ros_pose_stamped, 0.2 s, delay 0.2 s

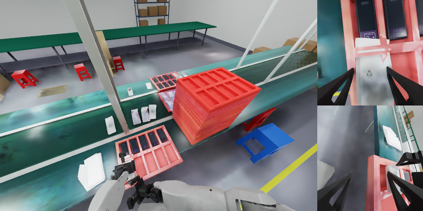R 244 231 26, 12 80 -59, 73 33 60, 86. L 365 282 41, 41 13 -90, 29 -96 -1, 80. Base. Camera 158 59 883, 69 0 -72, 0 -100 0
right_pose: {position: {x: 0.2441, y: 0.2305, z: 0.0257}, orientation: {x: -0.381, y: -0.806, z: -0.434, w: 0.129}}
right_gripper: {position: 0.0859}
left_pose: {position: {x: 0.3654, y: 0.2818, z: 0.0409}, orientation: {x: -0.965, y: -0.140, z: -0.218, w: 0.037}}
left_gripper: {position: 0.0795}
base: {forward: 0.0000, left: 0.0000, turn_left: 0.000}

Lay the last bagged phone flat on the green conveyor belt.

right_pose: {position: {x: 0.2544, y: 0.2312, z: 0.0315}, orientation: {x: -0.382, y: -0.803, z: -0.441, w: 0.119}}
right_gripper: {position: 0.0863}
left_pose: {position: {x: 0.3626, y: 0.2793, z: 0.0358}, orientation: {x: -0.968, y: -0.140, z: -0.207, w: 0.031}}
left_gripper: {position: 0.0774}
